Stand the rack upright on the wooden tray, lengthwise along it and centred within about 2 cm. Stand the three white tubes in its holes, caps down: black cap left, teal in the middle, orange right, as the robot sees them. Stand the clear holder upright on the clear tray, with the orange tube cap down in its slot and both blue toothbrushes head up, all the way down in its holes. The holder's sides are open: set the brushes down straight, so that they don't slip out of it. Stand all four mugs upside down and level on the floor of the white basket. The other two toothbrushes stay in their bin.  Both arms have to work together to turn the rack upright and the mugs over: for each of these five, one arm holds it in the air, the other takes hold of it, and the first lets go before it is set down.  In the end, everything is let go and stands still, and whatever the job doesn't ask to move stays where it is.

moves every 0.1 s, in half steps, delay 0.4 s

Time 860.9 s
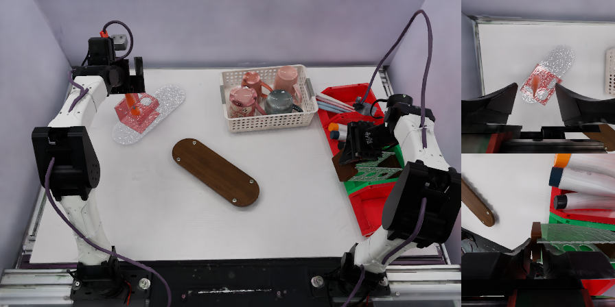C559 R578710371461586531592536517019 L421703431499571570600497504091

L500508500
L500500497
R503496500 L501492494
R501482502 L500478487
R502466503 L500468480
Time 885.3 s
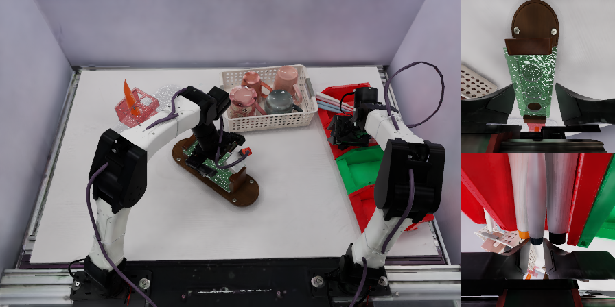C559 R576721404504592539495540408027 L487719373531592478439501421091

R498498497
R498496497
R496482495 L502498503
R495468496 L502496503
R492442496 L501494502
R486420495 L501490502503500500500
R478404491 L501480502506500498500
R473402485498496504490 L501470504509500495500
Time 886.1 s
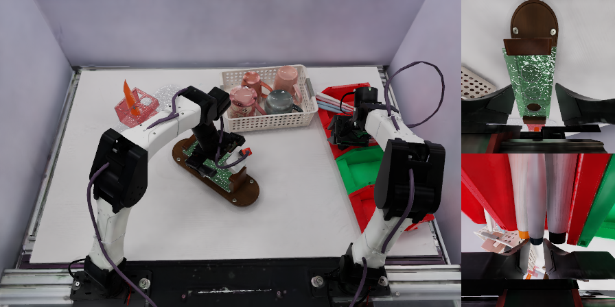C559 R577720404504592539495539408027 L487719373531592477439501421091

R473428481494496505490 L500470503509500495500
R470438475492492503490 L499446506514500492500
R472442474493488500490 L502422506520498487500
R475444474496480495490 L501400504523494485500
R477444477503472490490 L498386504525488483500
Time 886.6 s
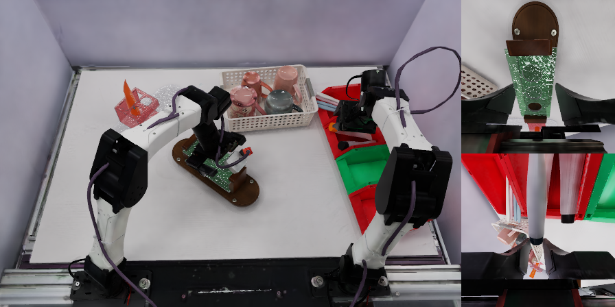C559 R577702406506590543494543410027 L488719373531592477439501421091

R483456478507462482490 L497398502519478485500
R487470480509454475490 L497414500511468489500
R491478485512448470490 L496436498501458492500
R491480489513446467490 L497448500495450494500
R494484492516446465490 L499452498491444495500
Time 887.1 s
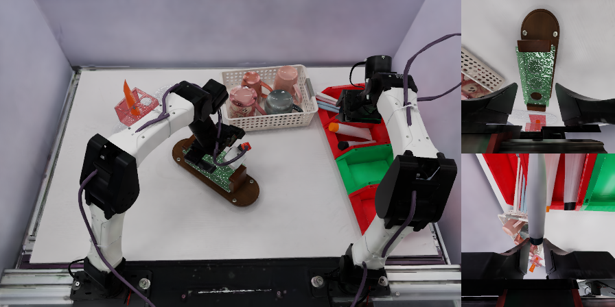C559 R576691404507589544501544410027 L488707373537592487442512420091

R496490495516446462490 L499450498490442493500
R496494498515446461490 L499448496490440493500
R497492502517446459490 L499448496488440491500
R490496510518446458490 L502444496490440490500
R484504515517448457490 L503442498490440490500
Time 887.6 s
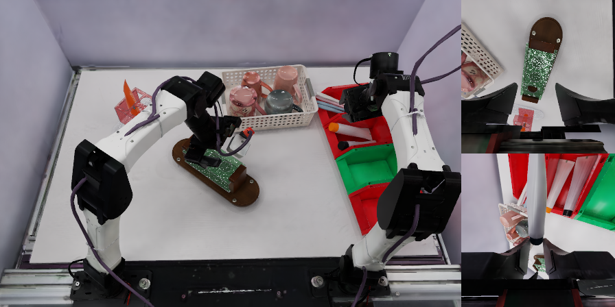C559 R577686401511585552528548417027 L488702372540591491462507408091

R470516523517448457490 L506442498491440489500
R459522532519450455490 L506442498490440487500
R450530536520452454490 L506442498490440487500
R445530537521452456490 L510440500490440487500
R441526538526454455490 L512438503491440485500
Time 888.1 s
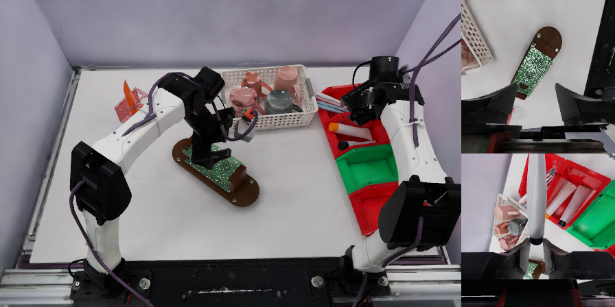C559 R577685400515577562561542433027 L488697369543590494498495400091

R442522537526456455490 L512438503491440485500
R440518534529458455490 L512440503491440485500
R438514530530460454490 L514438505491442482500
R435514524533462454490 L515436506491442482500
R436512519533462454490 L516434508491442482500
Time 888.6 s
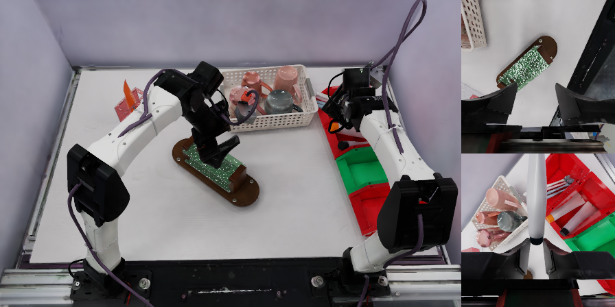C559 R568694402516569571585527455027 L490693366546589498531481407091

R435506514534464456490 L520432510493442480500
R436500509534464456490 L520432510491442479500
R436496502537466456490 L519434511491442479500
R434496493537466456490 L521432514491442479500
R437494483539468455490 L527434522490442477500
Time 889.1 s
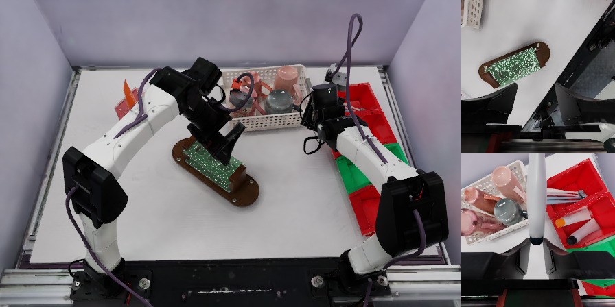C559 R558701402515558580597508476027 L493688364549587501556470423091

R439490476539470455490 L532438528490442477500
R443486468540472457490 L538446536489442476500
R447482460541474458490 L545456541489442476500
R453480448541476458490 L549466548487444477500
R457478437542478460490 L554474554485444477500
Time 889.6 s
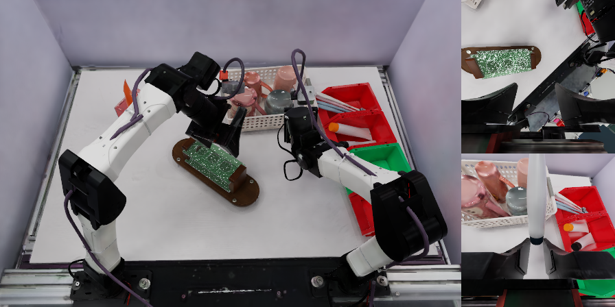C559 R546707397510542590598480498027 L497681363553585506576456452091

R468474432542480463490 L554480557486448478500
R480472435538484468490 L550484552488454481500
R490468445533488474490 L541482547492462483500
R494466466527492486490 L530480540499472486500
R495470471523494490490 L525480536503478488500
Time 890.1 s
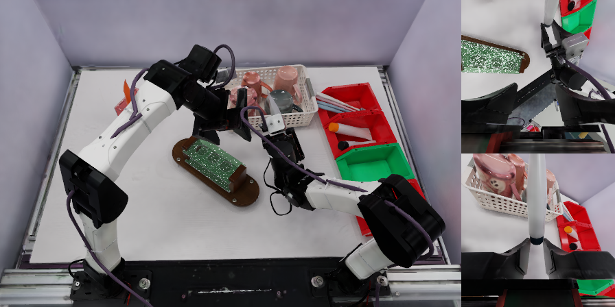C559 R538710386503525597587452509027 L505677368557581512582444485091

R498478471520494493490 L522482536506482488500
R496488465515492491490 L521484534507484490500
R497492467512492493490 L521486534508486491500
R495492471511492494490 L520484533508488491500
R496492478509492495490 L516484531510490493500
